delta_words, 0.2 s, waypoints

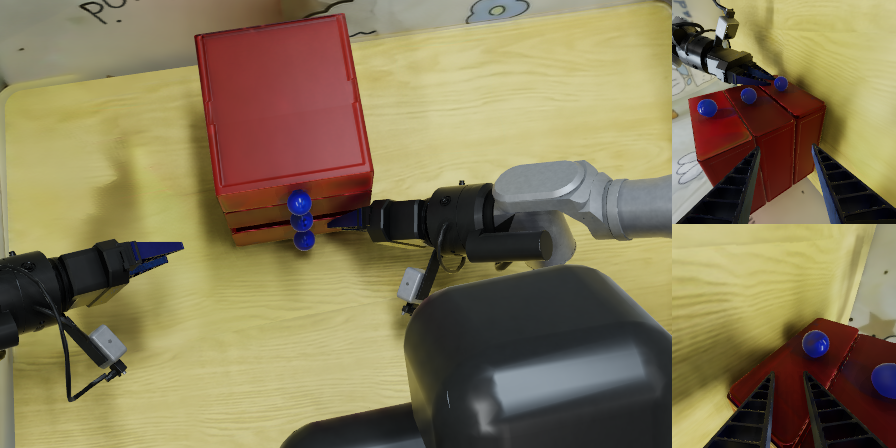R 6 1222 333, -79 61 4, -61 -79 -11, 30. L -208 1122 269, 79 52 31, -51 85 -12, 52. Camera 1266, 0 96 27, 100 0 0

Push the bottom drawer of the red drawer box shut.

R left 1 away 8 tipnear 1 close 1 L right 0 open 1
